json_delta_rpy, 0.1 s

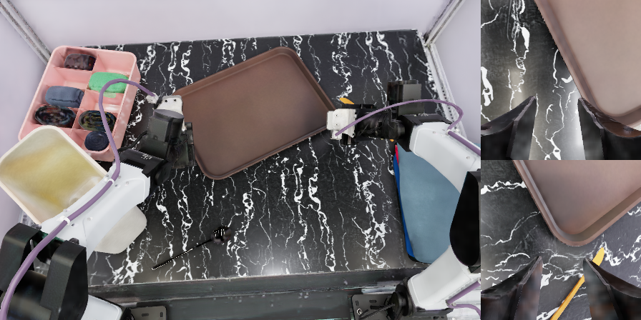R 440 -247 71, 44 56 -70, 86 -6 50, 42. L 384 168 76, 63 -8 -77, -5 -100 6, 42. Camera 40 33 856, 37 -1 -93, -6 -100 -1

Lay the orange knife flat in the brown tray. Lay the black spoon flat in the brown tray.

{"right": {"position": {"x": 1.6, "y": -4.0, "z": -1.7}, "rotation": {"roll": 0.9, "pitch": 1.9, "yaw": -2.1}}, "left": {"position": {"x": -12.2, "y": -2.5, "z": -0.2}, "rotation": {"roll": 0.7, "pitch": 0.2, "yaw": -2.8}}}
